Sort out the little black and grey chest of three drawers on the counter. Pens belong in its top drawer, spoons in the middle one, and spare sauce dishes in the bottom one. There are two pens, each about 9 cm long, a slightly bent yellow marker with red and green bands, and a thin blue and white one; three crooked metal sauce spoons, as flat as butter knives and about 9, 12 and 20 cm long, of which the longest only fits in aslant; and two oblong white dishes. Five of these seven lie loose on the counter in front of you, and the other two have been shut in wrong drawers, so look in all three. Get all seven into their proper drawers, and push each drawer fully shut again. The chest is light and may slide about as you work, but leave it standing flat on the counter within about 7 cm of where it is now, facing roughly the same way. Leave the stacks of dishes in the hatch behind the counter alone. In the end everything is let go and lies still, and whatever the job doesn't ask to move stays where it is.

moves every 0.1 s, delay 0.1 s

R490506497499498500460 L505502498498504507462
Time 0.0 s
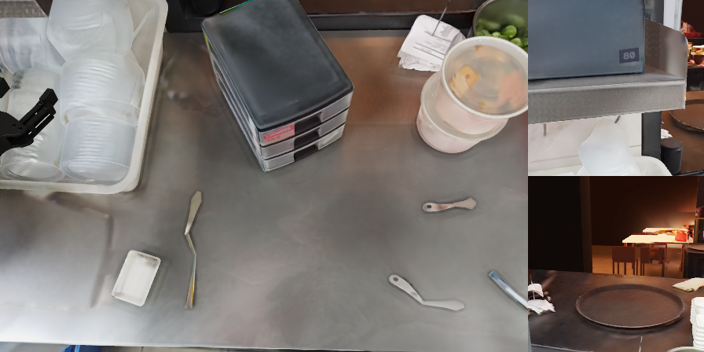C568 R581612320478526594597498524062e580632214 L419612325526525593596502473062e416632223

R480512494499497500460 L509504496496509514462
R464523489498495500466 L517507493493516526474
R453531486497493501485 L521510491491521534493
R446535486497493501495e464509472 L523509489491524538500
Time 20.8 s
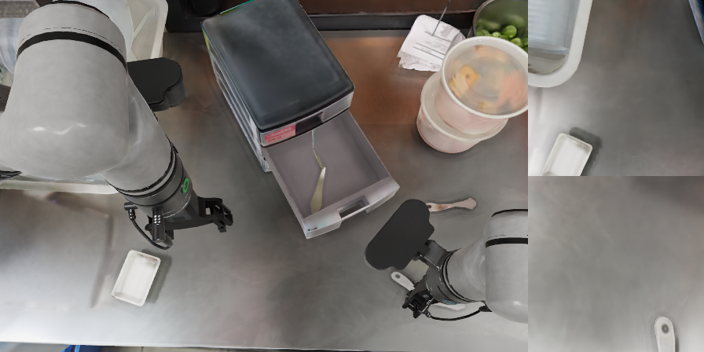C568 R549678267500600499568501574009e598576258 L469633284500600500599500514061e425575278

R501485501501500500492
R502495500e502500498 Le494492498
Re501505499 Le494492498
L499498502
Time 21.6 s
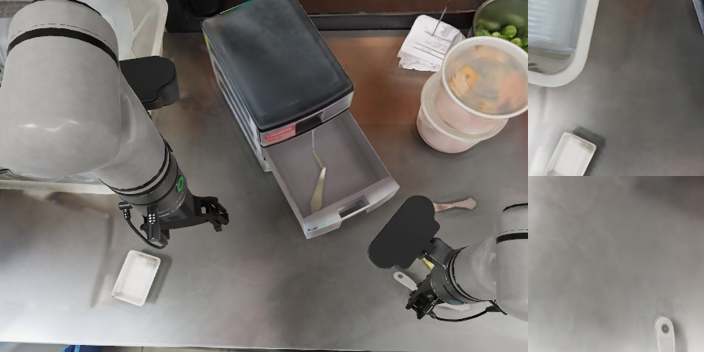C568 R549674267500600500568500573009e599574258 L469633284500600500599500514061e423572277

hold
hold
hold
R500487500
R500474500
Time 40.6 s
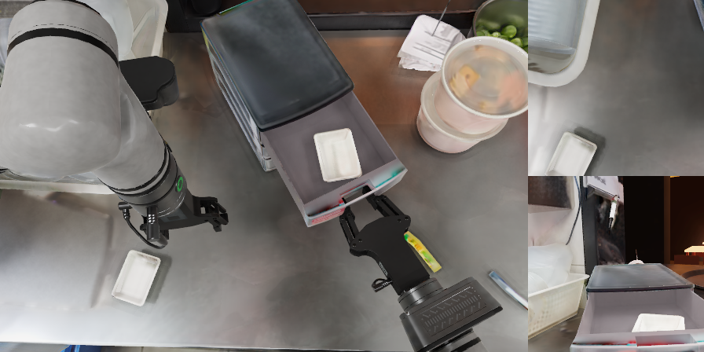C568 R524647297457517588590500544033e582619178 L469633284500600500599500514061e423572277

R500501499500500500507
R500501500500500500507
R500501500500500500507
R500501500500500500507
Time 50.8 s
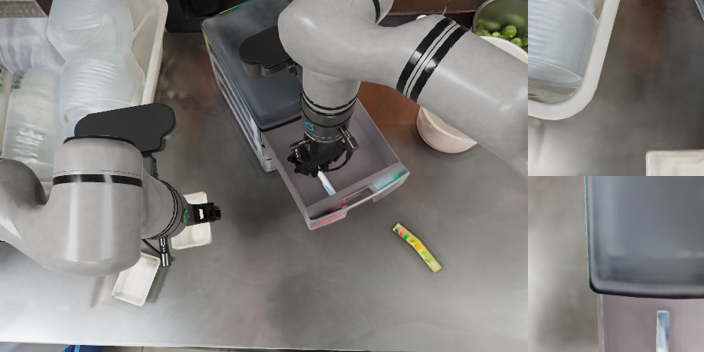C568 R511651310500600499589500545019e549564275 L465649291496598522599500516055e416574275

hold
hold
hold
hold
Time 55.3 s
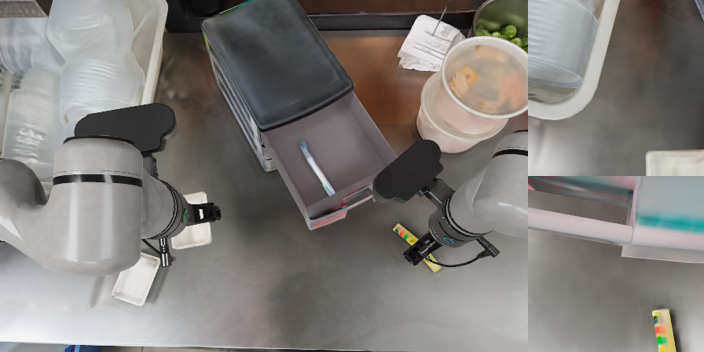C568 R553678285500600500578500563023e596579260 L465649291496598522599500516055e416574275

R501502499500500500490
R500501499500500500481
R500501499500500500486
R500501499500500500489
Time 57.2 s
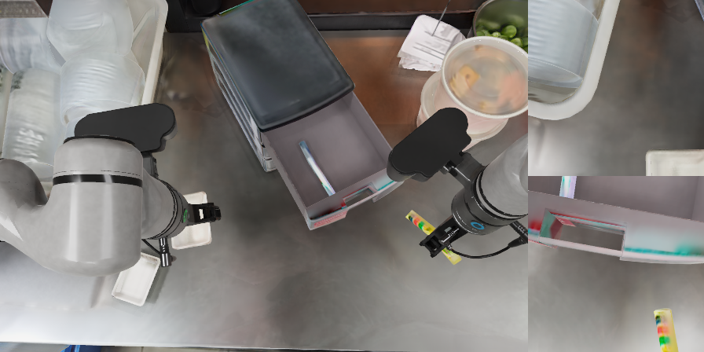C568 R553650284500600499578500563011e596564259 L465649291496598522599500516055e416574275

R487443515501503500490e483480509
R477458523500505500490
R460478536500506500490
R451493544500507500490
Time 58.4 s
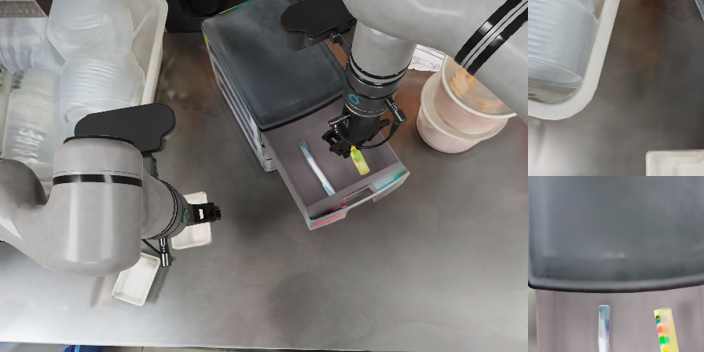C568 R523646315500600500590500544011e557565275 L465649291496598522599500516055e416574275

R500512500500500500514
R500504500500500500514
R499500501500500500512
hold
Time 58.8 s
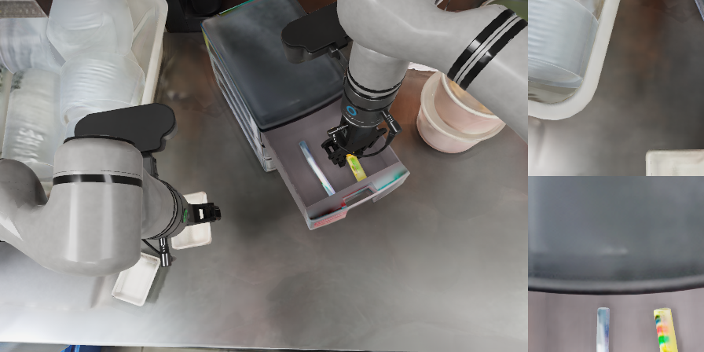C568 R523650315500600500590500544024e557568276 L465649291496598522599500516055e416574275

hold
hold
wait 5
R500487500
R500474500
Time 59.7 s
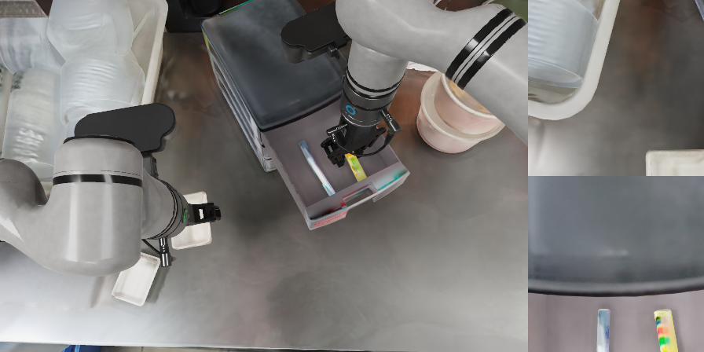C568 R523650315500600500590500544024e557567276 L465649291496598522599500516055e416574275

R501461497502500501500
R503457492503500501500
R508471477506500504538
R507489478506500503538
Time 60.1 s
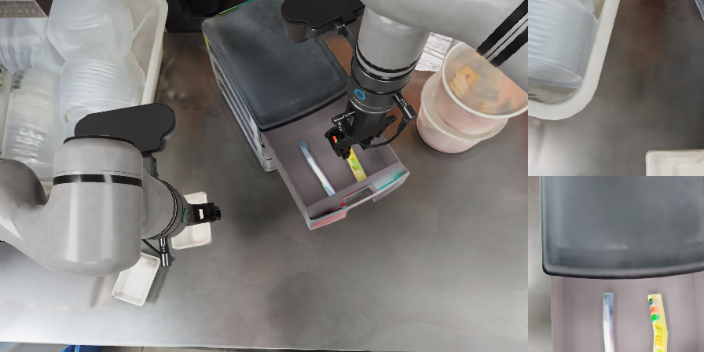C568 R522636311499600503589500545030e562560274 L465649291496598522599500516055e416574275

R515498469507501504527
R514500459511501506508
R520503449512500507500e560501472
R515514468511501505500e542511480
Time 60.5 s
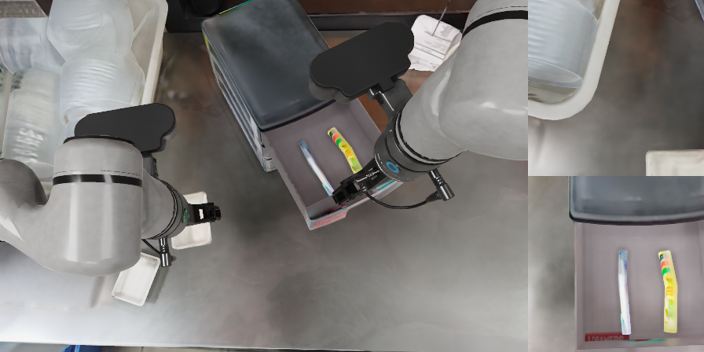C568 R527635292490598518589501545061e582559267 L465649291496598522599500516055e416574275

R508525486509501504500
R500526500506500503500
R498525505503500502500
R496514504
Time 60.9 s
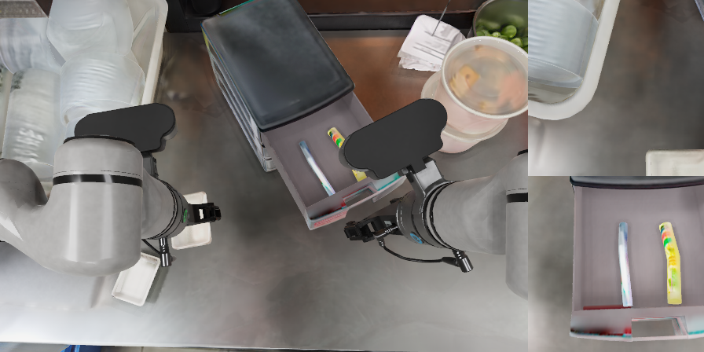C568 R528645291487595527590499545061e591564263 L465649291496598522599500516055e416574275

R498505499
hold
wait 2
R495500508501500501500
R491501517502500502500
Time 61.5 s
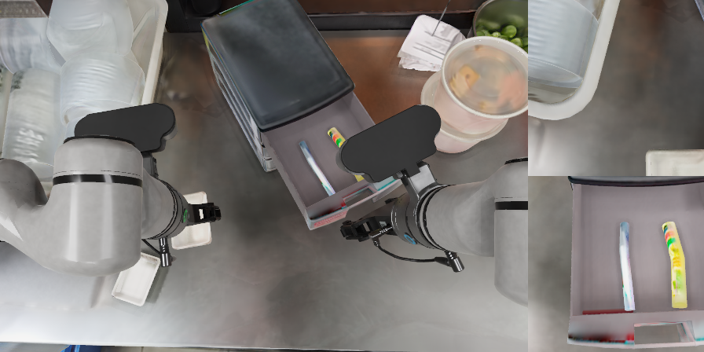C568 R528646291487595527590500545061e591566264 L465649291496598522599500516055e416574275

R483501531508500504500
R477502541512500506500
R474502547514500508500
R474502548515500508500
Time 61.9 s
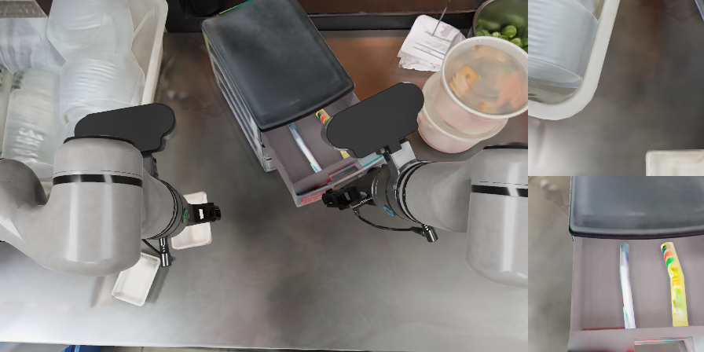C568 R520646308479589542590500544061e589571266 L465649291496598522599500516055e416574275

R477502542513500507500
R479502537511499506500e493528502
R485502526506500504500e493521502
R489502516
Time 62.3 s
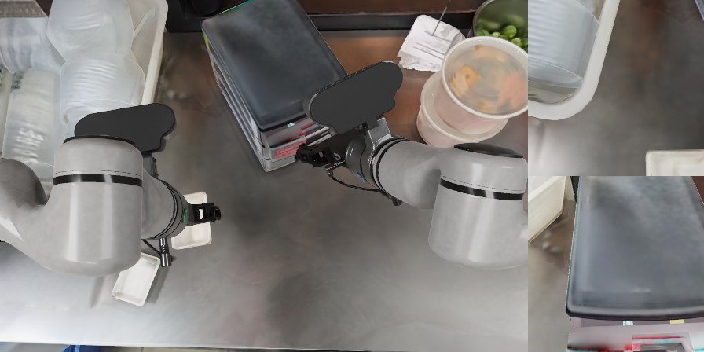C568 R513647322473580554590500545061e587578267 L465649291496598522599500516055e416574275

R491500512
R491499512
R494500506
R497500501
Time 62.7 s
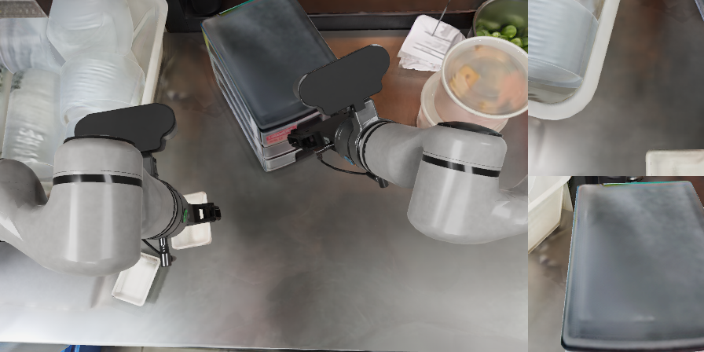C568 R510647328473579555590500544061e584580268 L465649291496598522599500516055e416574275

R502499493
R505498488
R509498488
R509498489
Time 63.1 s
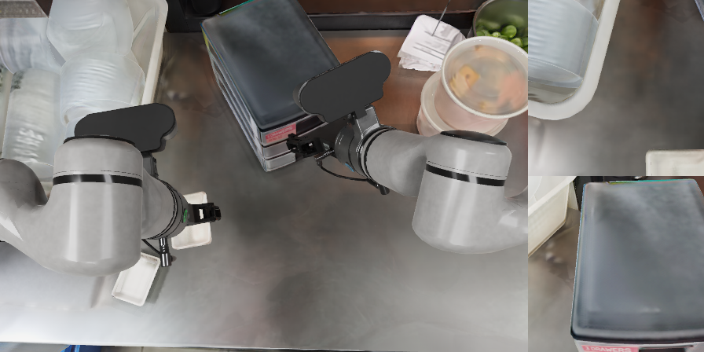C568 R510646324472579555589501545061e585580268 L465649291496598522599500516055e416574275

R506499494
R504499499
R502499501
hold
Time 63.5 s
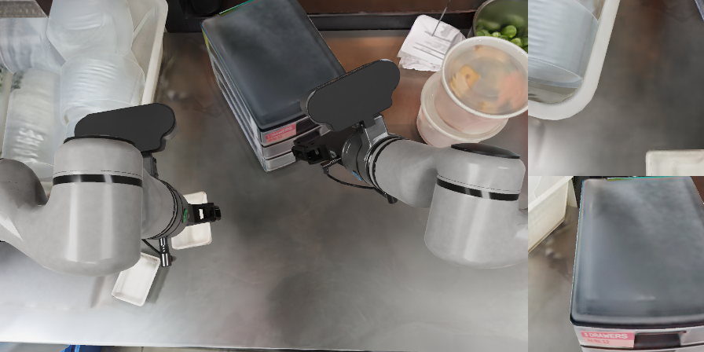C568 R512646322472579555590501545061e586580267 L465649291496598522599500516055e416574275

hold
hold
R501512500504500501460
R501524500507500503460
R500541496509499505467
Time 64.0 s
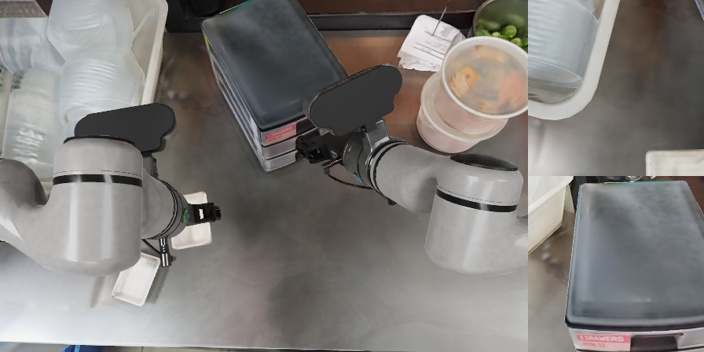C568 R512650323472575559590499544031e588587263 L465649291496598522599500516055e416574275

R499547497513500507486
R498550495512500507495e509573451
R496545497510500507500e485605404
R493533507505500505500
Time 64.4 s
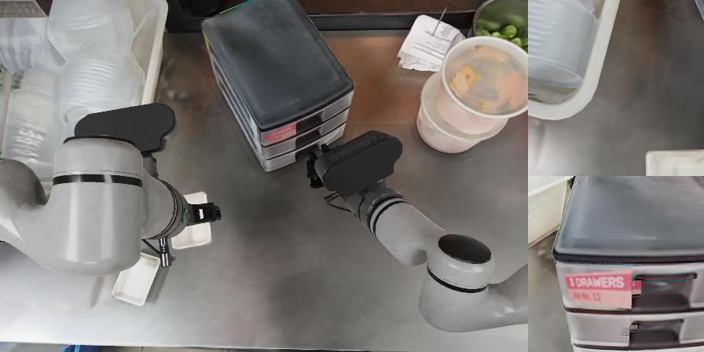C568 R512665324466562570589497546018e590607251 L465649291496598522599500516055e416574275

R490528513500504506500e468545461
R488513517e474520490
R485505512500500503500
R492501508
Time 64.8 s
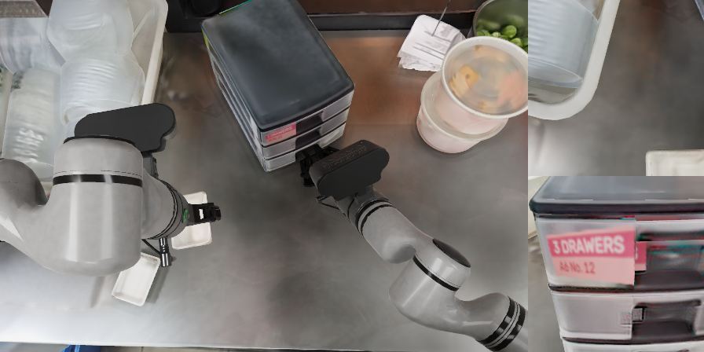C568 R509674330465559573590499544018e581626236 L465649291496598522599500516055e416574275

R495499502
R497499500
hold
hold
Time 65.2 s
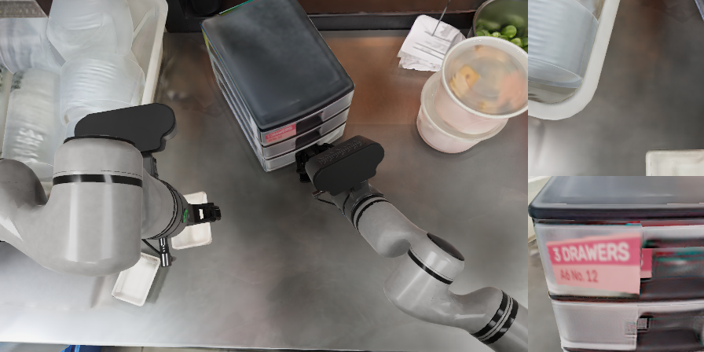C568 R508674330464559573590500544018e580626237 L465649291496598522599500516055e416574275

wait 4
R500500500500500500522
R500500500500500500522
R500500500500500500516
R501500500500500500507
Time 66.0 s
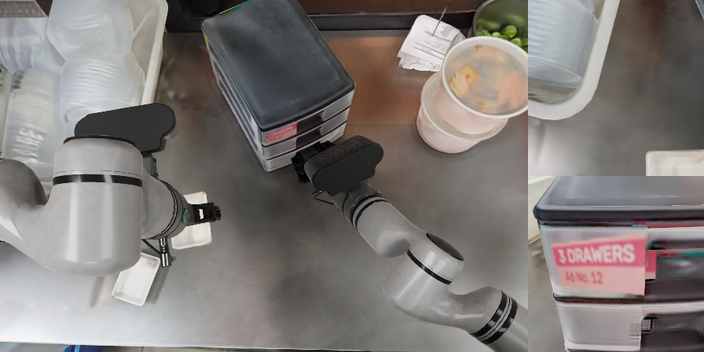C568 R508674330464559573590500544033e580627235 L465649291496598522599500516055e416574275

R501500500500500500507
R501500500500500500507
R506500489500500500507
R512500478500500500507
R517500468500500500507
R519500463499501501507
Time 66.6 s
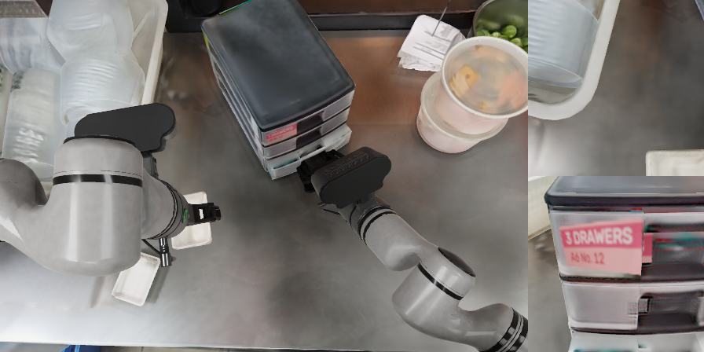C568 R512674322464559572589499545033e581628226 L465649291496598522599500516055e416574275

R520501461499501501507
R521501461500501501507e501502442
R521501460500501501507e502496442
R521501460499502501507
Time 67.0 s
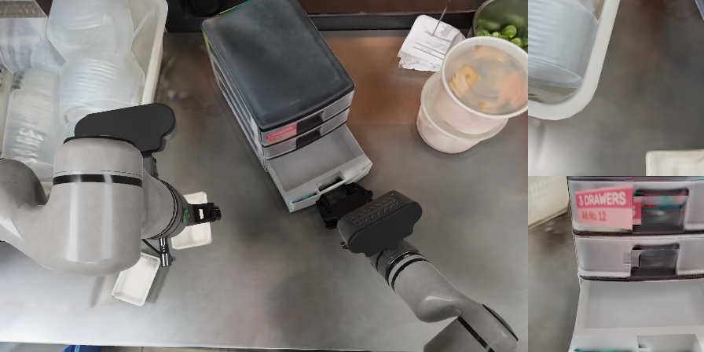C568 R519674307464558573589499545033e583629206 L465649291496598522599500516055e416574275

R518501467499501501507
R515501474499501500507
R509501486500500500507e495495476
R504501495500500500507e492500487
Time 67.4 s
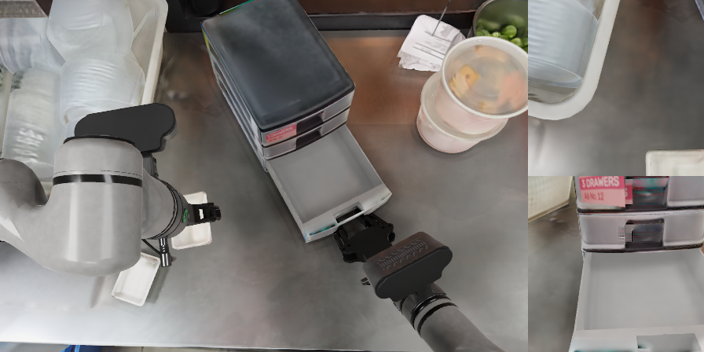C568 R525674296464559572589499546033e585626193 L465649291496598522599500516055e416574275

R501501499499501501507
R500501500499501501507
R500501500499501501507
R500501500500501500496 L510502504500499499490
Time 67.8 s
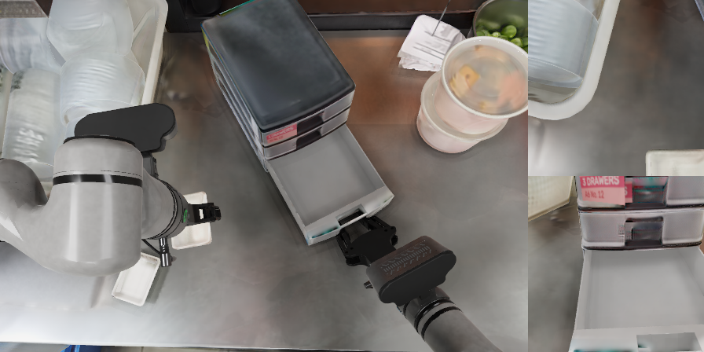C568 R525674296464559573589500545033e583626190 L465649291496598522599500516055e417574275

L520503508500497498490
R504498492500500500492 L539506515501495497490
R506494485500499500494e494493478 L552508520501493496490
R510494483e494491475 L562509522501493495490
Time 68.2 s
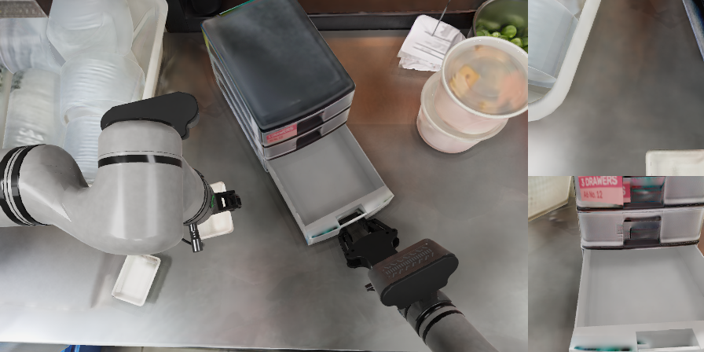C568 R526673293464559572589498546026e583625187 L478651298498597522597496525055e428576278

R511495486 L563509522502493496490
R507497492500500500537 L564510522502493496490
R503499497500500500537 L564510521501494495490e558511495
R500499500500500500526e489502494 L562510521501494496490e559509490
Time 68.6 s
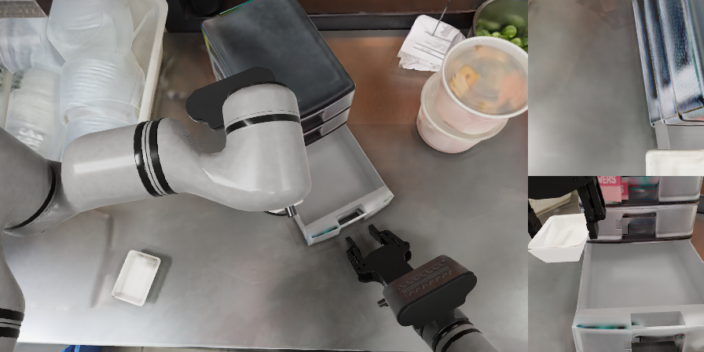C568 R529672290464559572589500545054e582622181 L502654308502597525593489536055e450578278

R500499501501500500508e486503493 L561511518501493496490
L551512513501495496490
L540515510501497497490
L522524505
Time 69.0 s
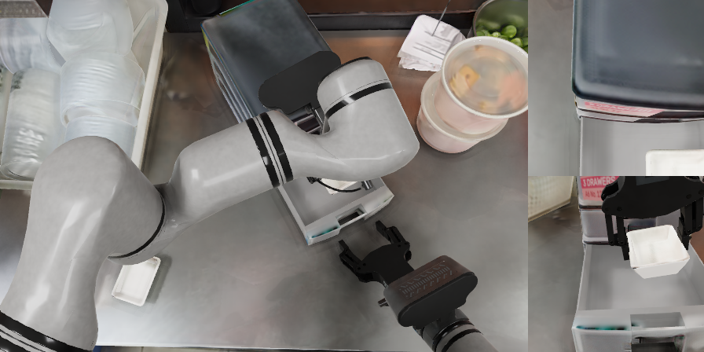C568 R529672290464559572589500545062e580622180 L522659316504596526588484544055e468580273

L511532499
Re489503496 L502529497
Re488503496 L500521499
L500510500500500500514
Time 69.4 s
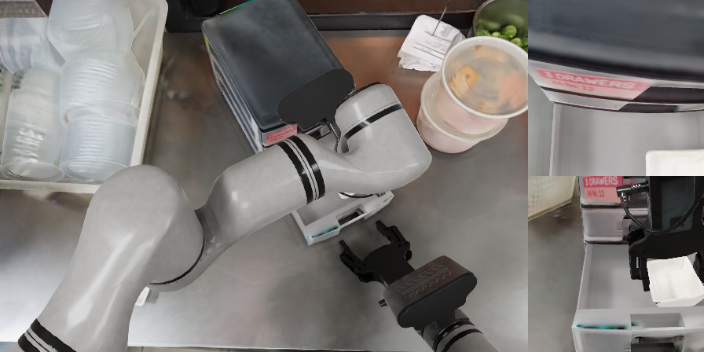C568 R529672290464558572589500545062e578623180 L525670315505596526588483544055e474584269

L499504500500499501508
L500501500500500500506
hold
hold
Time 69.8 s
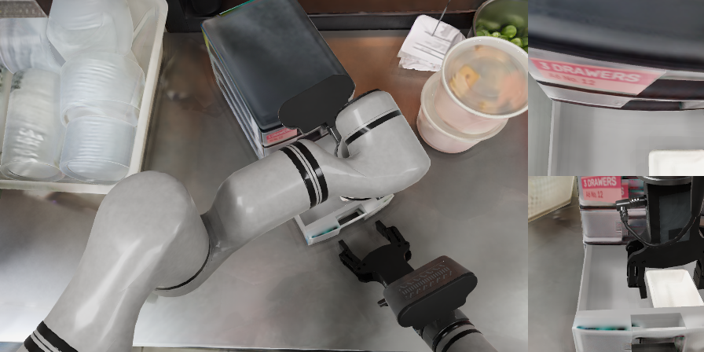C568 R529672290464558573589500545062e577623179 L525671315505596526588484544061e475585269

hold
hold
hold
hold
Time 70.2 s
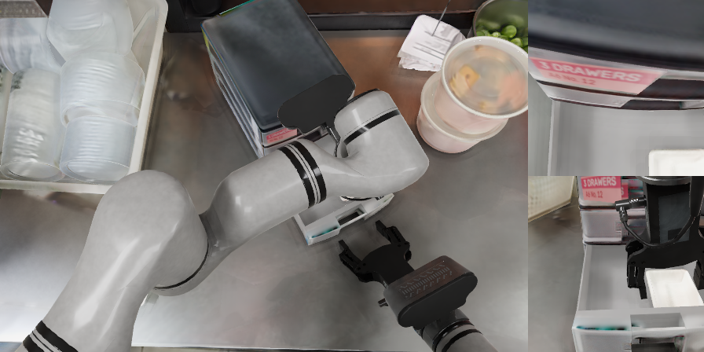C568 R529672290464558573589500545062e577623179 L525671315505596526588483544061e474584269

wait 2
L499488500
L499476500
L491468496500502501500
L484466490499504501500
L464479482497508502500
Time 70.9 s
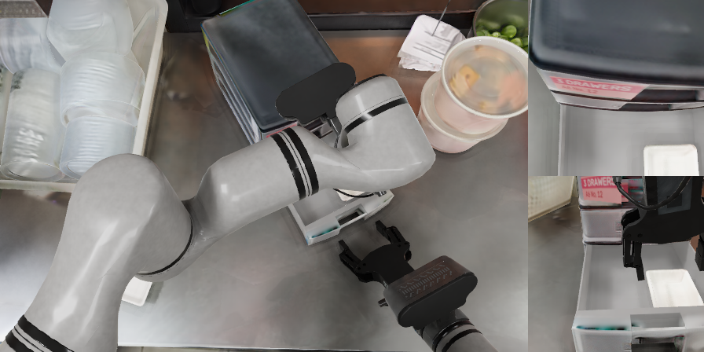C568 R529672290464558573589500545062e577623179 L523661313505597526590484542061e469582272

L450492476496511502500
L438502471495512503500
L437503471496512503500
L437503470495512503500
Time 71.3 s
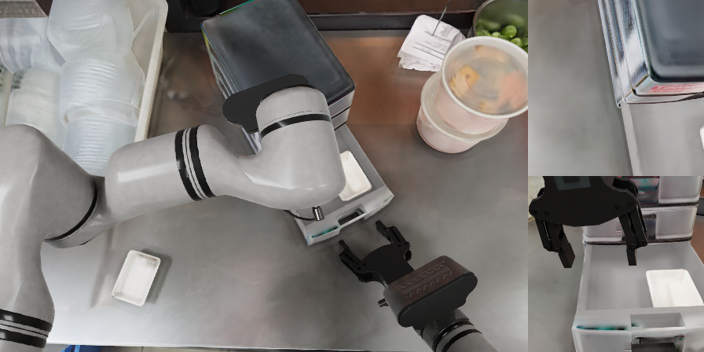C568 R529672290464558573589500545062e577623179 L504658302506598520596489526061e448583278

L437503469495513503500
L438503468495513503500
L439503468496513503500e445512483
L439503469496513503500e446511478
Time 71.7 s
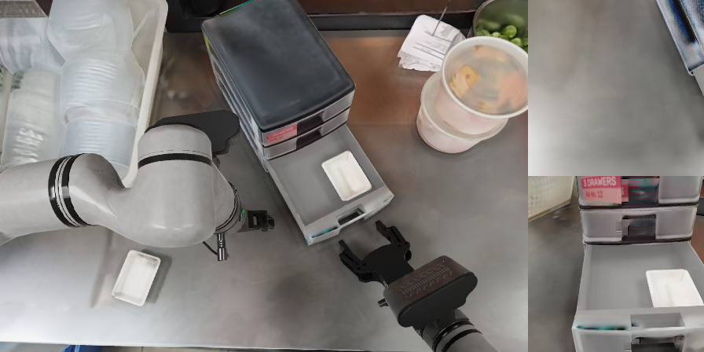C568 R529672290464558573589500545062e577623179 L480659289505599512600494505061e424585276

L438504467495513503500
L438503467495512503500
L438503467495512503500
L444503470496511503500
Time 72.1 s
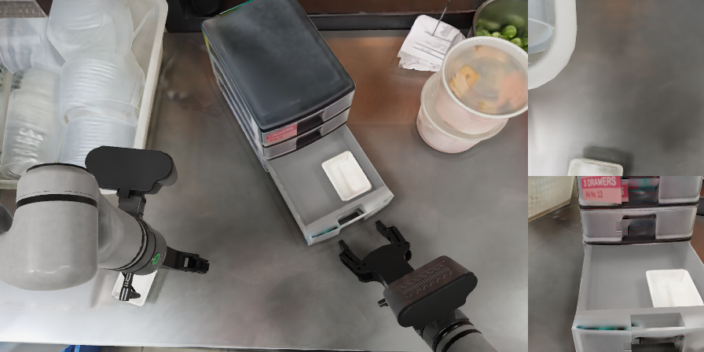C568 R529672290464558573589500545062e577623179 L453661274503600504598498481061e401587263

L448503472496510503500
L462502479497507502500e473498467
L472501485498503502500e483500475
L487501493
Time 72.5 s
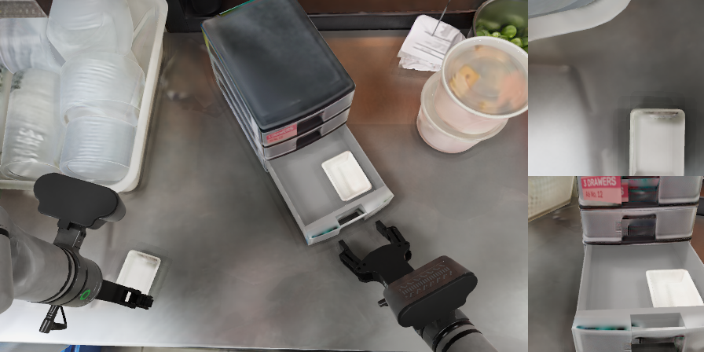C568 R529672290464558573589500545062e577623179 L437662265500600500595500470061e388585251

L495500498
hold
hold
L503504509
L505508518
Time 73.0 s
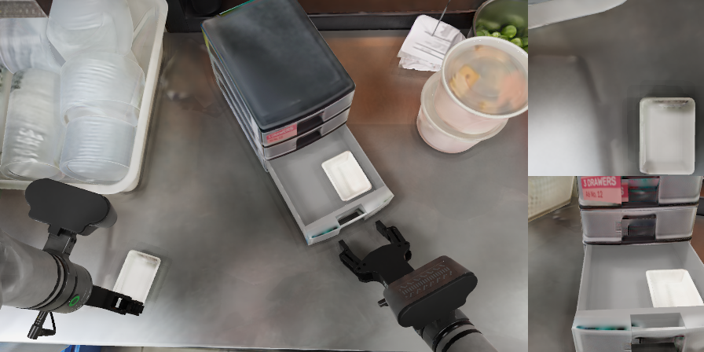C568 R529672290464558573589500545062e577623179 L436662266500600499595500470061e388586250

L508513524
L509516525501501500500
L507519515
L505520505
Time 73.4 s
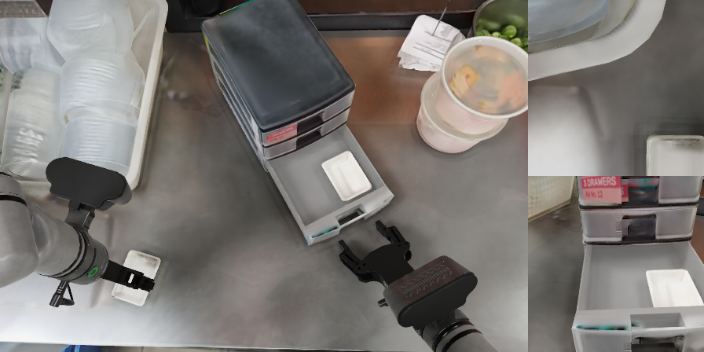C568 R529672290464558573589500545062e577623179 L438668274499600500595501469061e391590253

L502518500
L501514500
L501508499500500499482
L501503499500500499482
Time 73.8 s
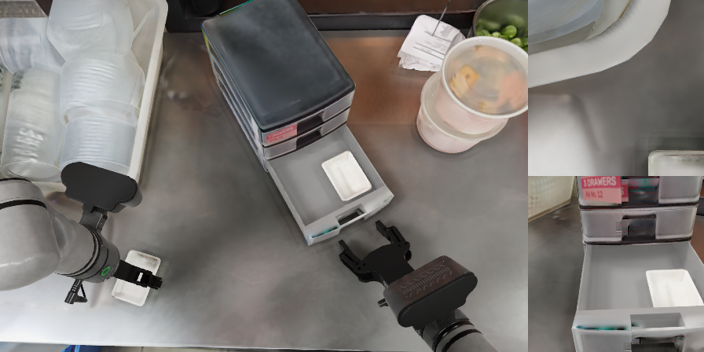C568 R529672290464558573589500545062e577623179 L438674274500600500595500470056e392593252

L501500500500500500488
L501500500500500500489
L501500500500500500489
hold
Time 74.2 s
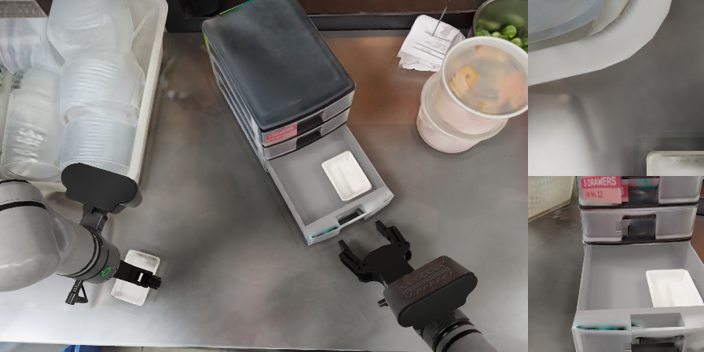C568 R529672290464558573589500545062e577623179 L438674274500600500595500470055e392593252

L500491499
L500481499
L500484502
L499494502
hold
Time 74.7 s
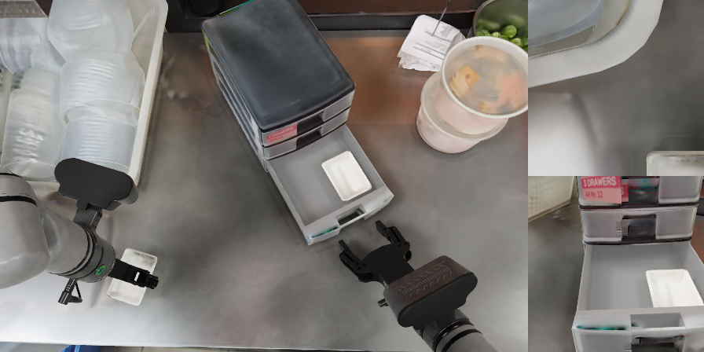C568 R529672290464558573589500545062e577623179 L438669274500600500595500469055e392591253

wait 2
L503493503
L508488504500498500490
L525488512501493500490
L539490519502488500490
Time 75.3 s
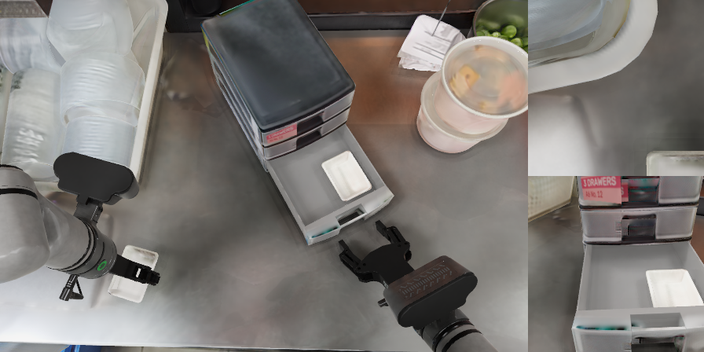C568 R529672290464558573589500545062e577623179 L442666276499600501597501476055e397590258

L554489524502487499490
L559489526502486499490
L563488527502486499490
L563488527502485500490
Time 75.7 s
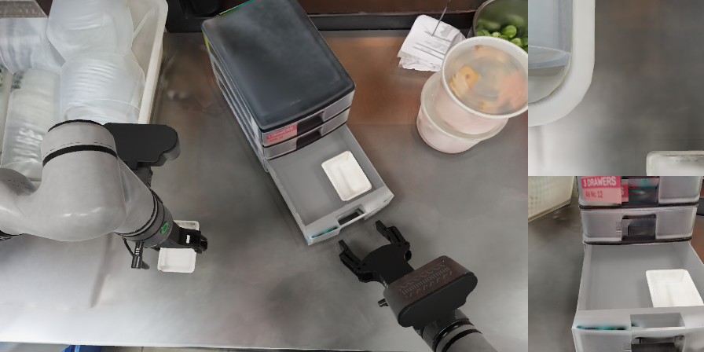C568 R529672290464558573589500545062e577623179 L464661287500600503600500500055e415589271

L563488527502485500490e565495521
L563489525502485500490e566494514
L562489524502485499490
L563488524503485499490
